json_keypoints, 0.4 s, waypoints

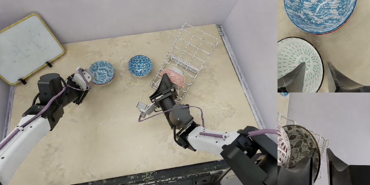R 419 -156 152, 97 22 -10, 2 33 94, 16. L 454 188 85, 65 -42 -64, -69 -68 -26, 32. Camera 143 -16 738, 36 -4 -93, -15 -99 -1
{"right": {"points": [302.3, -181.5, 163.3, 418.5, -161.5, 134.7, 419.3, -149.8, 168.4]}, "left": {"points": [376.1, 237.4, 160.9, 436.1, 169.8, 77.7, 472.1, 205.2, 91.4]}}

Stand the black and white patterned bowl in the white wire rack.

{"right": {"points": [282.9, -164.3, 138.3, 398.8, -144.0, 109.0, 399.9, -132.6, 142.1]}, "left": {"points": [371.6, 237.8, 136.8, 431.3, 170.9, 53.0, 466.9, 206.1, 66.2]}}
